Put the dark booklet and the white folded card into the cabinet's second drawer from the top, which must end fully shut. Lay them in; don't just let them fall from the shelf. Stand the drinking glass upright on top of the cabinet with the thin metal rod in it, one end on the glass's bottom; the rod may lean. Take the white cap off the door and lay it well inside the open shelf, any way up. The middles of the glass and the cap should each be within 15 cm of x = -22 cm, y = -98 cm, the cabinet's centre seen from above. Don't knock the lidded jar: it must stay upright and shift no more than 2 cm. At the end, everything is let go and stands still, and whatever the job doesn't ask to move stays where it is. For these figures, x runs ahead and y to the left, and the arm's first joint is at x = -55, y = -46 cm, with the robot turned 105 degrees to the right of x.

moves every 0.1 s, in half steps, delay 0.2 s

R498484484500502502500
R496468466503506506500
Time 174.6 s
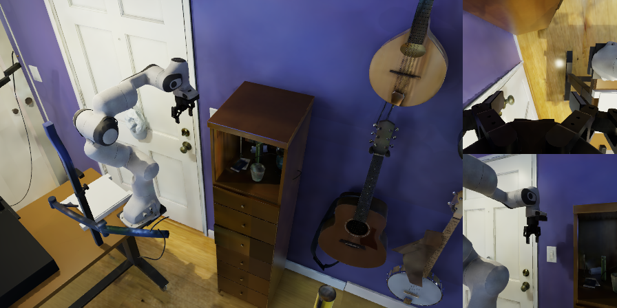C540 R437761629499600500436499423085e361707536

R495440438505510510500
R494424422507510511500
R490412411505512513500
R490408407506514515500
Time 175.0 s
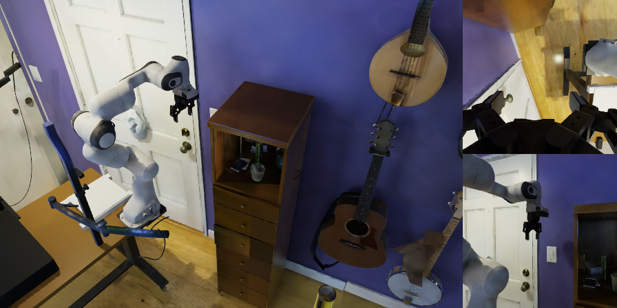C540 R437753620495600502432498427085e359709534

R493408402506514515500
R495410402508514515500
R503418395509516513500
R508424392511518513500
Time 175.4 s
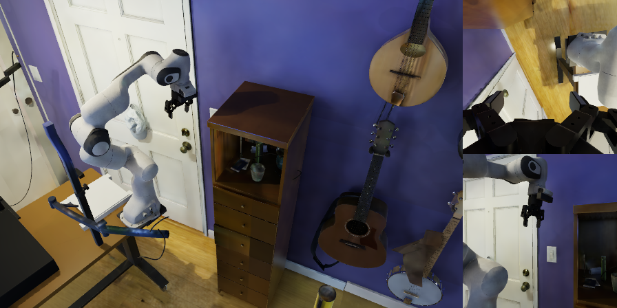C540 R435733598484598509424494435085e356712530

R523442383513518509500
R533454380515518506500
R547474380514520502500
R553488382516522500500
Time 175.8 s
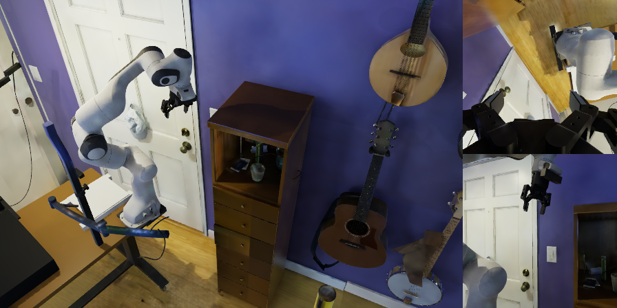C540 R438721577480596520417495444085e356713529

R562504389516520496500
R565514394515520494500
R571526398515520492500
R575530397517522492500
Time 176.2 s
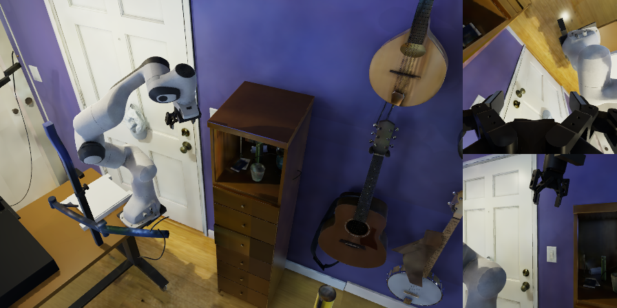C540 R449719553486593535409502458085e358714526

R584540402519524492500
R589546412521524494500
R598562439522524496500
R604572456524526497500
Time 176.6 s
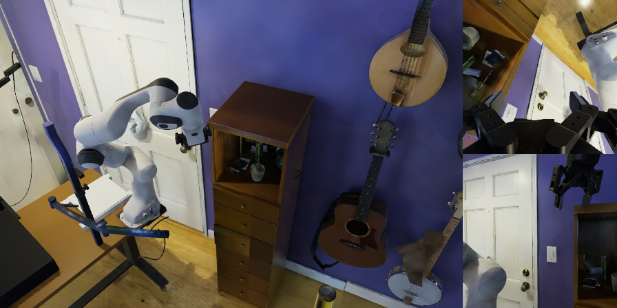C540 R464726532498588548404512475085e360715522

R605584487524526499500
R601588507524526501500
R596592534523522504500
R592590546523520504500
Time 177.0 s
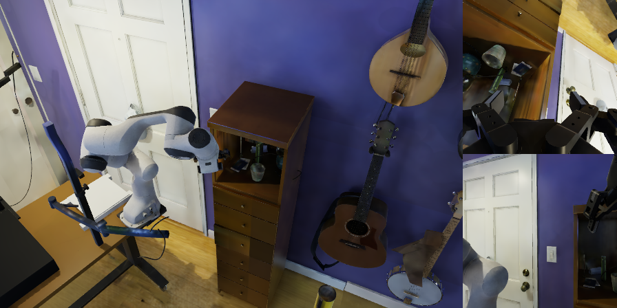C540 R485742525510578562401515496085e367716518

R586592555521520506500
R586592553521520506500
R584590553521520506500
R586588553521520504500
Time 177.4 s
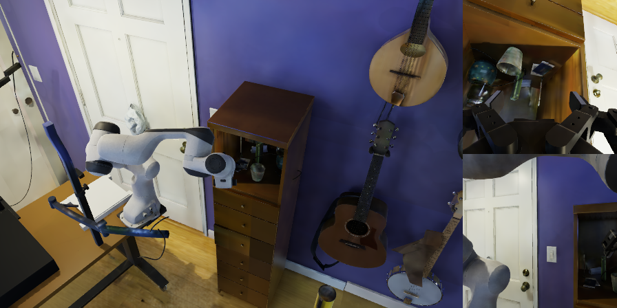C540 R503760534517567572402511513085e375717514

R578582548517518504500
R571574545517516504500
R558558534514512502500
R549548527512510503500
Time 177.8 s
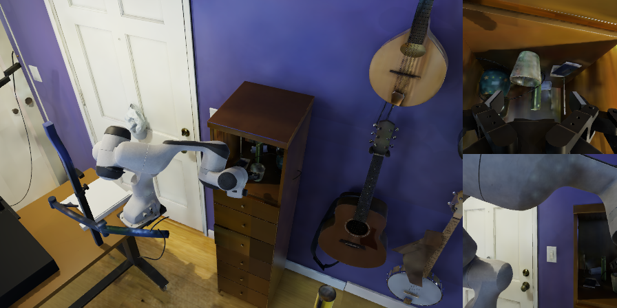C540 R519778545525558578404504528085e386720510

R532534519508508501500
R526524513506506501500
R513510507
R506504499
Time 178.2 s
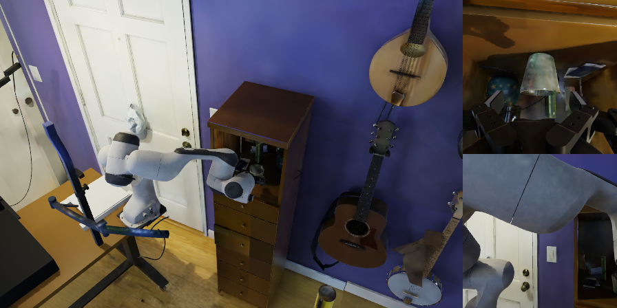C540 R528787551529552580406500534085e393724506

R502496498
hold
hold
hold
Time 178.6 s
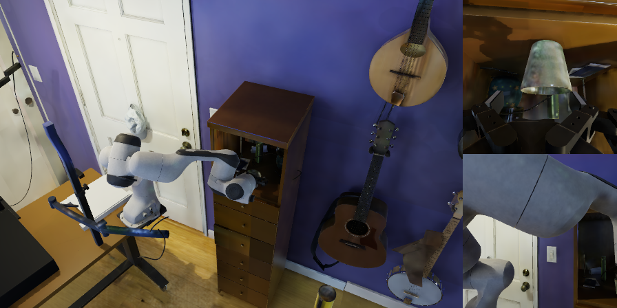C540 R529788551530551581406499535085e394725506

hold
R489506487
R479510474
R473518471502502498500
R476520479
R491526511
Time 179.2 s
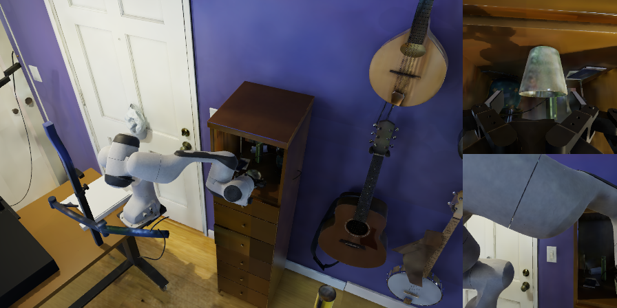C540 R526790548530551580406499535085e393725505

R505530532
R519534548
R524536550
R520526536
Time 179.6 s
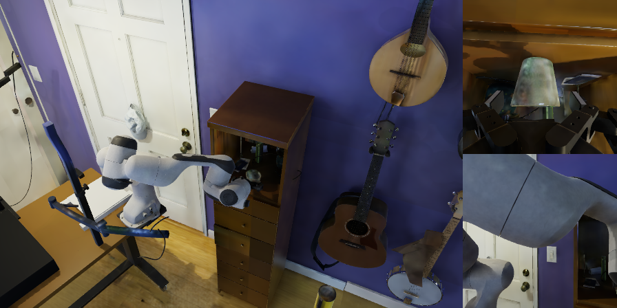C540 R524795551530551581406499535085e391726504

R515520527
R507508509500500500460
R504504502500500500460
R502500498500500500460
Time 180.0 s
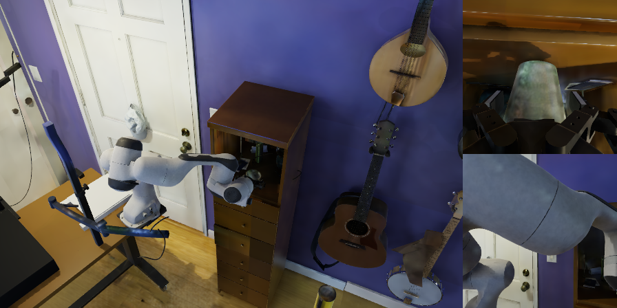C540 R527800558530551581406499535082e396728504

R502500498500500500460
R500500500500500500460
R502500500500500500460
R499490492500500500460
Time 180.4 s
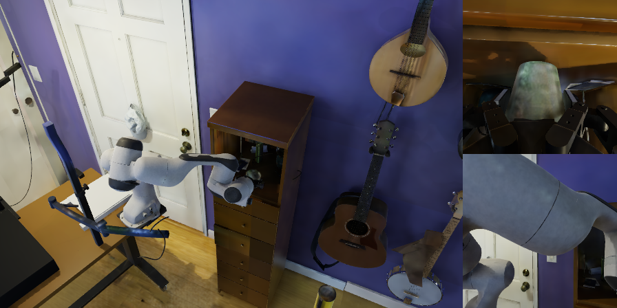C540 R528800558530551581407499536069e396728504

R496480484
R486476465
R479480452
R469474441
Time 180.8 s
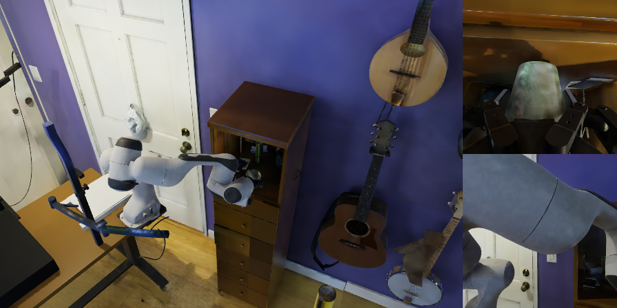C540 R527798556531550581407500536069e395727504

R467462439
R456438428
R447428419
R445408421
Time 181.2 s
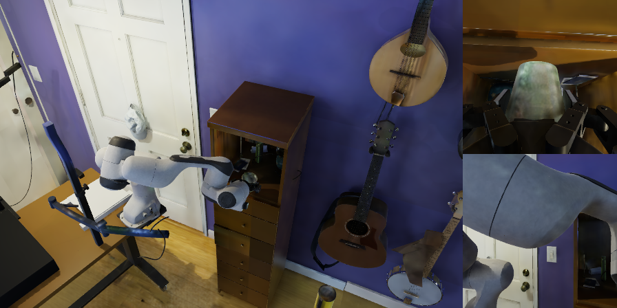C540 R521791543531550581407500536069e387726504

R450398431
R463386454
R470380467
R478372482
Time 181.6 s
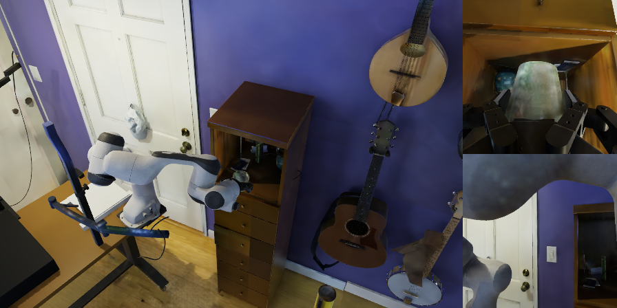C540 R510770527531550581407500536068e376723508

R481370488
R483368494
R485370496
R487368495
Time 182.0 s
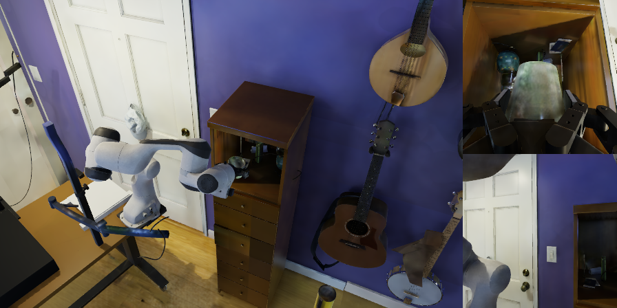C540 R506746524531551581407500536068e374720511

R487368495
R487368495
R487370495
R497386510
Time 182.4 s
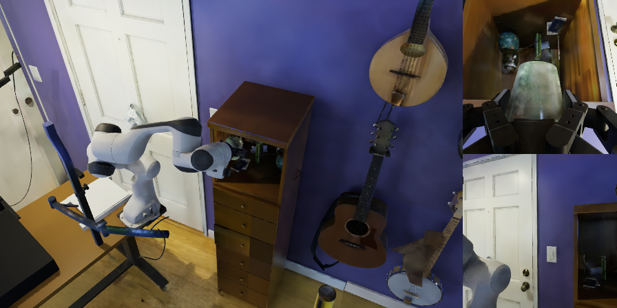C540 R503719523531551581407500536068e376718513

R507400523
R522430550
R529446565
R542474592
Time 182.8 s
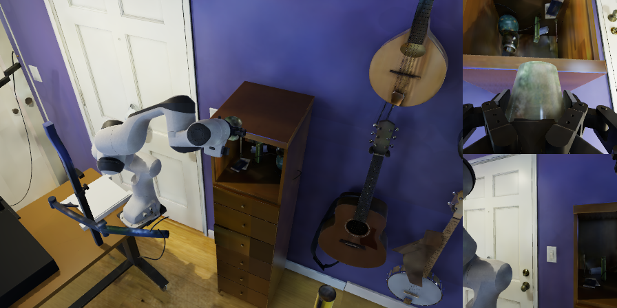C540 R503697526530551581406500535068e384715516

R554488609
R557502613
R551502601
R539500578
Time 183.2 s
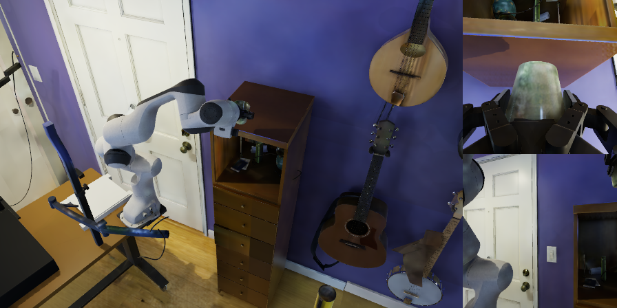C540 R512692545530551581406499535068e389712521

R533502565
R525510548
R520514536
R510520521
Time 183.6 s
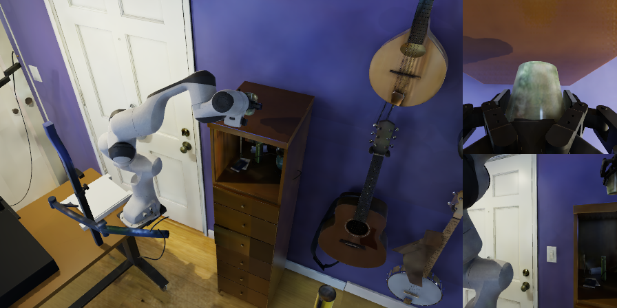C540 R519693562530551581406499535068e391709525

R507524513
R505530508
R503530506
R500528504
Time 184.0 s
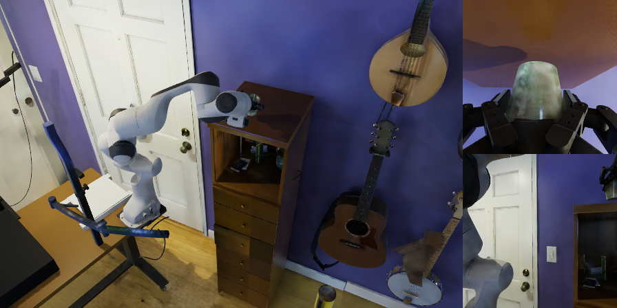C540 R522698566530551580406499535068e391709526

R500526504
R502514504
R502502504
R500496500502500498517
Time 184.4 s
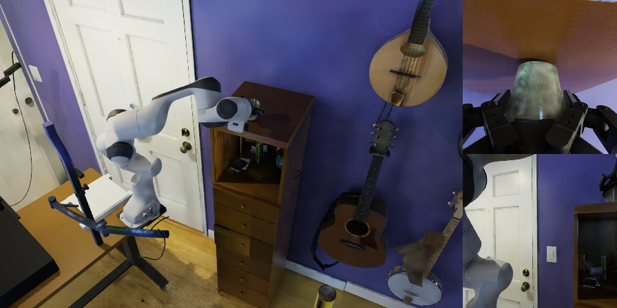C540 R522704567530551581406499535068e389709525

R500496500502500498517
R500498500502502498517
R500500502500502500511
hold
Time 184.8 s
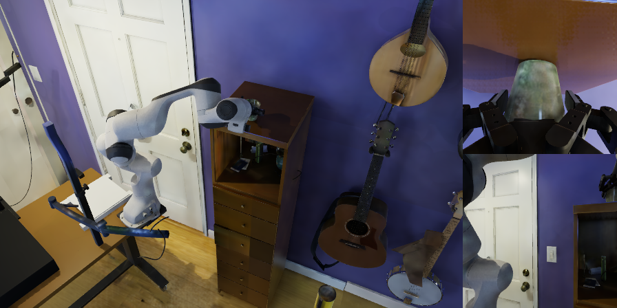C540 R522704567531550581407500535083e389709525

hold
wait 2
R494488481
R486476461
R473460435
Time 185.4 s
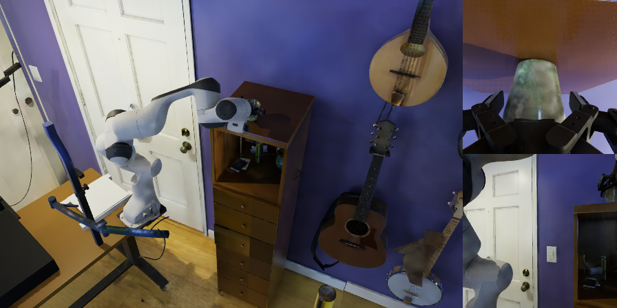C540 R522704567531550581407500536085e388709525

R465454421
R463474416500496500500
R461494418
R458528414500494500500
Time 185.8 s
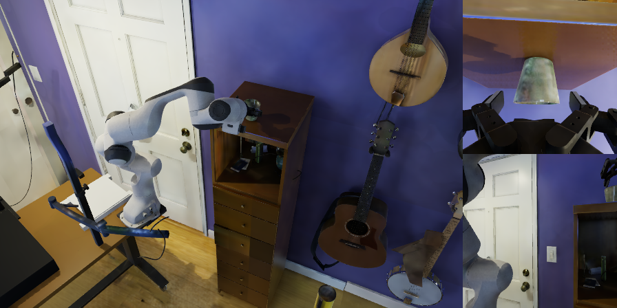C540 R517697553531550580407500536085e388711522

R454542406500494500500
R457560418500492500500
R467568437502492498500
R485594471502490498460
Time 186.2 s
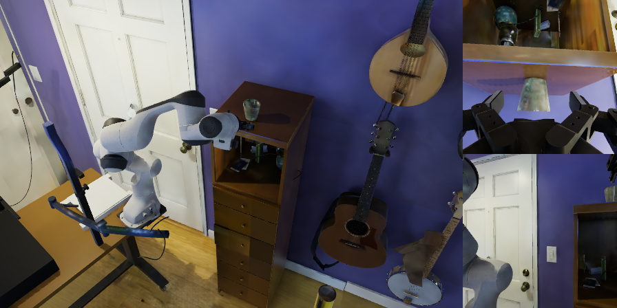C540 R508702534529551581406500533085e385715516

R493614487504488498460
R505628510506488499460
R515628525508488499463
R520624536506488497473
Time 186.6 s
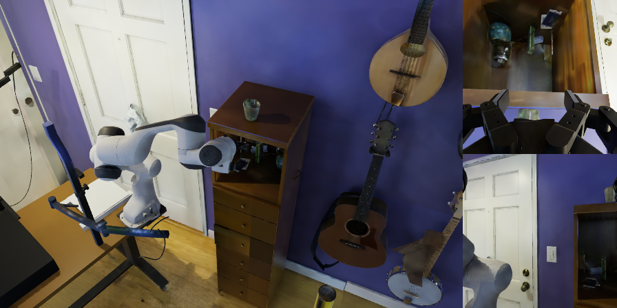C540 R504722528522549584403500526067e381720510

R522624538506488497483
R519620546508488499492
R518616554510488499500
R520602576510486497500
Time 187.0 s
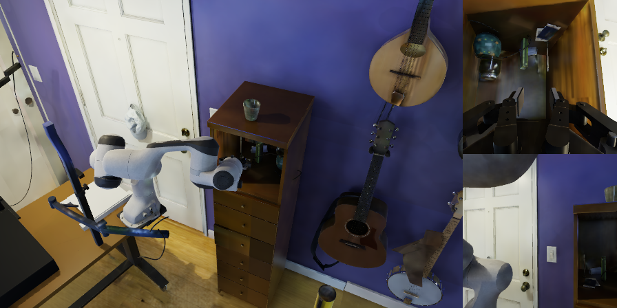C540 R508749535515545588401499517035e382726504

R522590590510486497500
R522570608512484499500
R521556616514484500500
R517538623514486500500
